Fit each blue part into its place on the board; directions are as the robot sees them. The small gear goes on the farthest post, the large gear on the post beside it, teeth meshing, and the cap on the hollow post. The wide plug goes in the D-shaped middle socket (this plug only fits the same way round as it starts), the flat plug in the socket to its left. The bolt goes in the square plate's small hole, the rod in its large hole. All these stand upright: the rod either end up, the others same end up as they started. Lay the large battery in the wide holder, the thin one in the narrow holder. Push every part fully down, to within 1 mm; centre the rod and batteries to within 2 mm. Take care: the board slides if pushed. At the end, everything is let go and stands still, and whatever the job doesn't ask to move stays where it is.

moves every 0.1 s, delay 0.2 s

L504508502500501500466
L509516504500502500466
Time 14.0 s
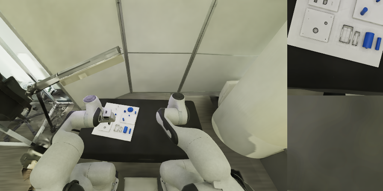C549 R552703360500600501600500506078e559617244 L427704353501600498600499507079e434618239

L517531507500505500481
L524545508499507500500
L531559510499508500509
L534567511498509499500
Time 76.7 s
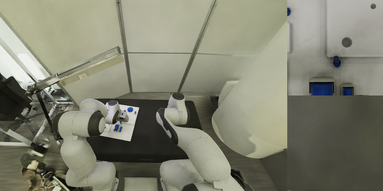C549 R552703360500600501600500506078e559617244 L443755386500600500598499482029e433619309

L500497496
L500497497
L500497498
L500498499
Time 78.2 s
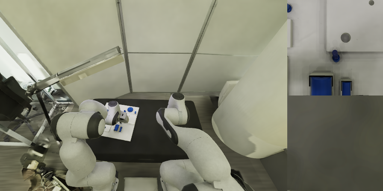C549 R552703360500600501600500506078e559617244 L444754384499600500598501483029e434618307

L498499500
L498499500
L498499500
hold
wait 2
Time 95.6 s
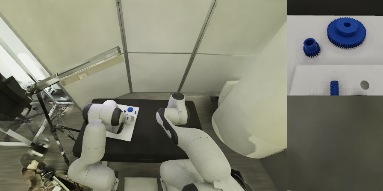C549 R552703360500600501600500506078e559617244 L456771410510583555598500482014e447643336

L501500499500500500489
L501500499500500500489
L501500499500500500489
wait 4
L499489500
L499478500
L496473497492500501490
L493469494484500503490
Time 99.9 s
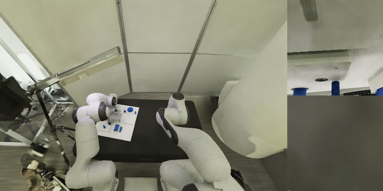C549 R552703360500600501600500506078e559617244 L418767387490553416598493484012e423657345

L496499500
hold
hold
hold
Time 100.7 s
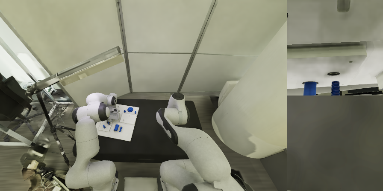C549 R552703360500600501600500506078e559617244 L416767387488552416598495483012e423657345

L500501501
L500502501
L501503501
L501505500
L501506500
L501506501
L501506501
L501506502
L501506502
L501505502
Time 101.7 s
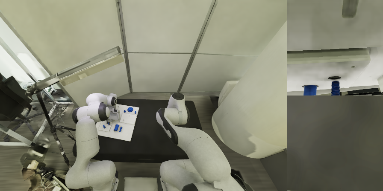C549 R552703360500600501600500506078e559617244 L416768387488552415598495483012e423658346

L501504502
L501504501
L501504501
L501504501
L501504501
L501503501
L501503501
L501503501
L501504502
L501504503
L500504504
L500504505
L500505505
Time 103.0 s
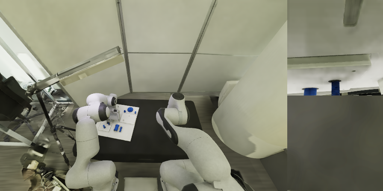C549 R552703360500600501600500506078e559617244 L416769387488552416598495483012e423659346

L500504504
L500503503
L500502504
L500502504
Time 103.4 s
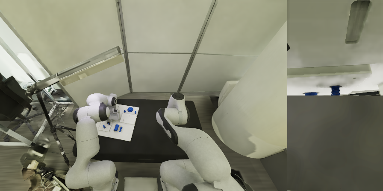C549 R552703360500600501600500506078e559617244 L416770388488553416598494483012e423659346

L500503504
L500503502502500501490
L500504499503500501490
L501504497505500501490
L501504495508500501490
L501505494510500502490
L501505493511500502490
L501505493511500502490
L501505493511500502490
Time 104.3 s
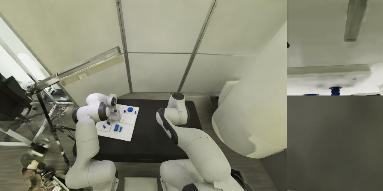C549 R552703360500600501600500506078e559617244 L416770388488557419598496482012e423657345

L501506493509499502490
L501507494506499501490
L501507494504499501490
L501507495503499501490
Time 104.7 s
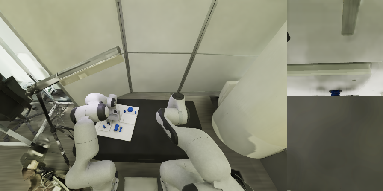C549 R552703360500600501600500506078e559617244 L416771387487562423598498482012e423653343

L501507495503499501490
L501507495503499501490
L501507495503499501490
L501507495
L501507495
L501507495
L501507495
L501507495
L500503497503500501490
L500500500503502501490
L500499500502502501490
L500499500502502501490
L500499500502501501514
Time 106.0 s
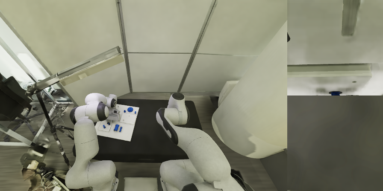C549 R552703360500600501600500506078e559617244 L416771387486563423598499481012e423653343

L500499500503501501512
L500499500503501501512
L500497497
L500497496
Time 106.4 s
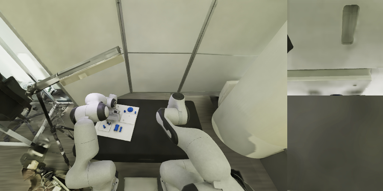C549 R552703360500600501600500506078e559617244 L416772388486564425598499481024e423653343

L500497496
L500497496
L500486496
L500476496
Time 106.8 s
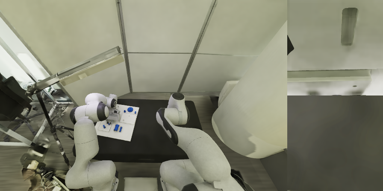C549 R552703360500600501600500506078e559617244 L416772388485565425598499480024e423652343

L508461500506499499500
L516450504512499497500
L534456510518499496500
L550466513522498494500
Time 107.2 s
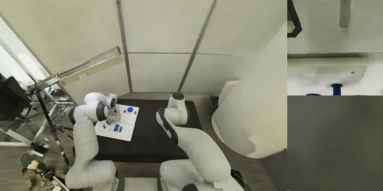C549 R552703360500600501600500506078e559617244 L417766390484568429598500479024e424647340

L561480514523497493500
L565490514523497493500
L565496515523496493500
L564498516523496493500
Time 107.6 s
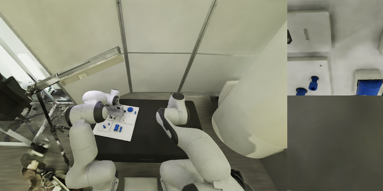C549 R552703360500600501600500506078e559617244 L432759398487585449598502478024e427638333

L562497517522496492500
L561495518522496492500
L560495519522496493500
L560494520523496493500
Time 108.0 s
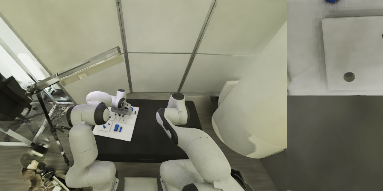C549 R552703360500600501600500506078e559617244 L451760405493596473598501479024e432634330

L558495519519496494500
L555496519516497496500
L543497516509498498500
L533499516505498499500
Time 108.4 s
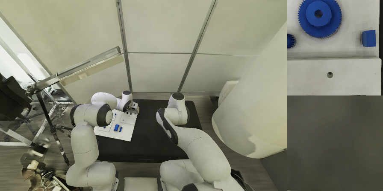C549 R552703360500600501600500506078e559617244 L470759412500600495598499481024e437633329

L518501513
L507503514
L500504512
L498505511
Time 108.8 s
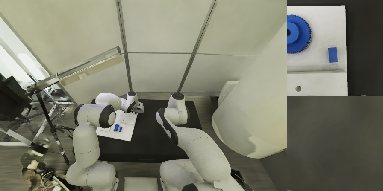C549 R552703360500600501600500506078e559617244 L479757413501600500598499480024e440633329

L498505510
L499505510
L499504509
L500503506
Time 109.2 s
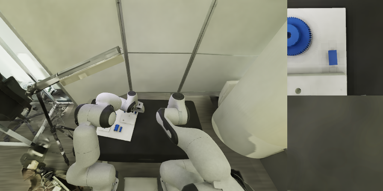C549 R552703360500600501600500506078e559617244 L478758414501600501598499481024e440634329

L500502503
hold
L500498498
L500498498
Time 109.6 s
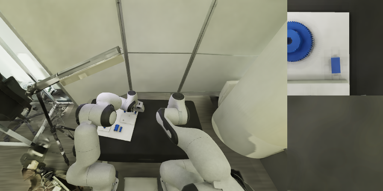C549 R552703360500600501600500506078e559617244 L478759416501600500598499482024e440636331

L499498498
L499498498
L499498498
L499498498
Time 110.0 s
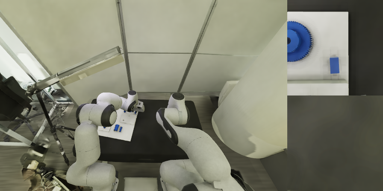C549 R552703360500600501600500506078e559617244 L479759416501600500598499482024e441636331

L499498498
L499498498
L499498498
L499498498
L499498498
L499498498
L499499498
L499500498
L499500498
hold
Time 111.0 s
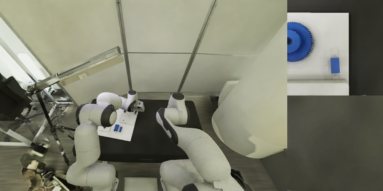C549 R552703360500600501600500506078e559617244 L478758416501600500598499482024e441636331

hold
hold
hold
hold
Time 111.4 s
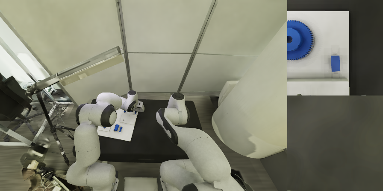C549 R552703360500600501600500506078e559617244 L478758416500600500598500482024e441636331

L502507508500498500500
L504513515500497500500
L505521519500496500500
L507527521500496500500
L508530521500497500500
L508529520
L508525519500498499500
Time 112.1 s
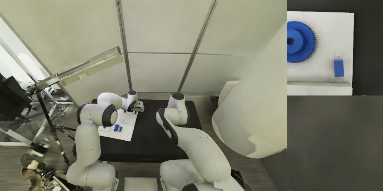C549 R552703360500600501600500506078e559617244 L478762418500600499599500486024e441638333

L507522517
L506520516
L506519514
L506519513
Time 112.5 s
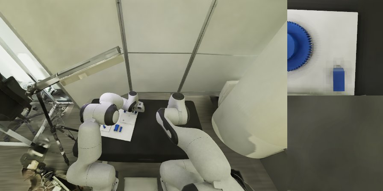C549 R552703360500600501600500506078e559617244 L478766419500600498599500487024e442642336

L506519512
L506517512
L506514512
L506511512
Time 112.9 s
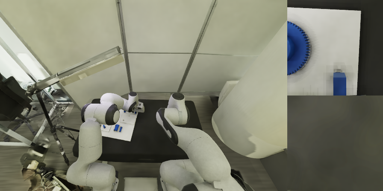C549 R552703360500600501600500506078e559617244 L478769420500600498599500487024e443644337

L506509511
L505509511
L505509509
L503507507
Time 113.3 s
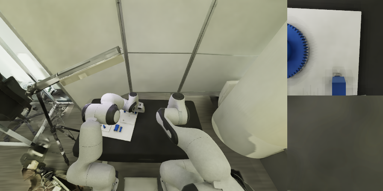C549 R552703360500600501600500506078e559617244 L479770421500600498599500487024e443645338

L502505504
L500501502
hold
L499497499
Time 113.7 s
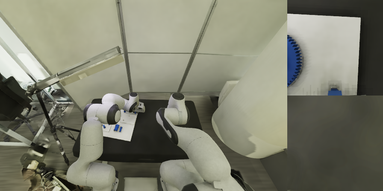C549 R552703360500600501600500506078e559617244 L480773423500600499599499488024e443647340

L499497498
L499497498
L499497498
L499497498
L499497498
L499497498
L499498498
L499498497
L499499497
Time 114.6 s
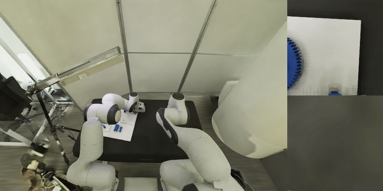C549 R552703360500600501600500506078e559617244 L480772423501600499599499488024e443647340

L499499497
L499500496
L499500497
L499500497
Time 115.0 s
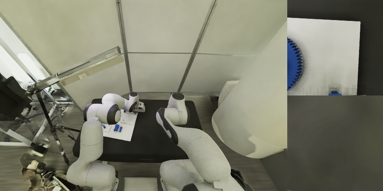C549 R552703360500600501600500506078e559617244 L480772423501600499599499488024e443647340

hold
hold
hold
hold
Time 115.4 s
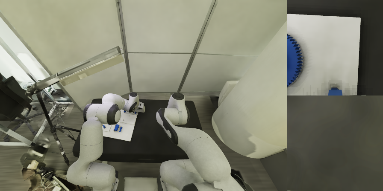C549 R552703360500600501600500506078e559617244 L480772422500600499599500487024e443647339

hold
L500500501500500500476
L500500501500500500476
L500500501500500500489
L500500501500500500489
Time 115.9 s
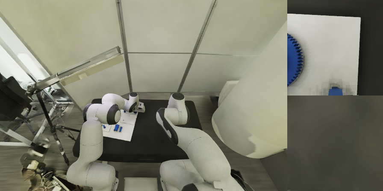C549 R552703360500600501600500506078e559617244 L480772422500600499599500487012e443646339

L500500501500500500489
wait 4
L500489500
L500478500
L487472496
L474469492
L470474488498500500490
L462483485497501501490
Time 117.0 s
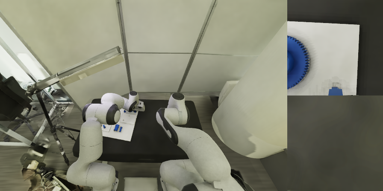C549 R552703360500600501600500506078e559617244 L478766424499600501599501488012e442644337

L459492482496502501490
L456497481496503501490
L465500484497503500490
L464500485497503500490
